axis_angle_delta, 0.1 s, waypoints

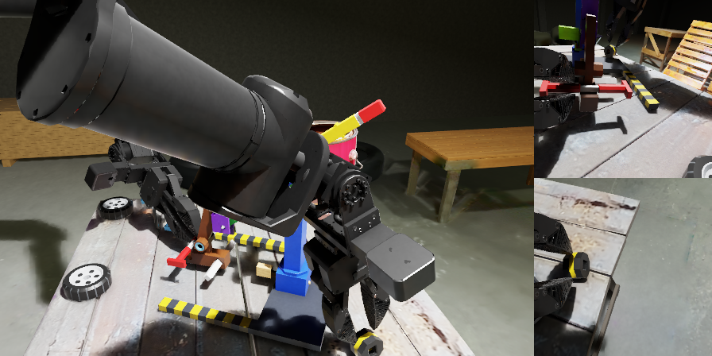R 625 -211 55, 29 4 -96, -92 -27 -29, 29. L 402 69 52, 48 -76 -44, -42 24 -88, 12. Camera 424 -588 467, 16 90 -41, 99 -17 0

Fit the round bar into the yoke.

right position: 0.0 -0.1 -0.1; rotation: 0.28 -0.42 -0.87 0.1; gripper: 3.0
left position: 0.1 -0.1 -0.4; rotation: -0.09 -0.76 0.64 0.8; gripper: 0.0
